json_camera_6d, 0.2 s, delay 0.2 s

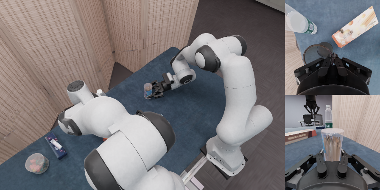R 37 -15 1268, -92 38 6, -29 -80 53, 51. L -263 152 1015, 1 58 82, 58 66 -48, 5. Camera 1091, 0 -56 -83
{"right": {"position": [0.037, -0.015, 1.268], "rotation": [-0.248, -0.473, -0.845, -0.293, -0.795, 0.531], "gripper": 0.051}, "left": {"position": [-0.263, 0.152, 1.015], "rotation": [0.812, -0.483, 0.328, 0.583, 0.657, -0.477], "gripper": 0.005}}

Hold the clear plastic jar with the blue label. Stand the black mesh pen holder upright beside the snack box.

{"right": {"position": [0.037, -0.015, 1.268], "rotation": [-0.248, -0.474, -0.845, -0.292, -0.795, 0.532], "gripper": 0.011}, "left": {"position": [-0.199, 0.146, 1.018], "rotation": [0.812, -0.485, 0.325, 0.584, 0.672, -0.455], "gripper": 0.000}}
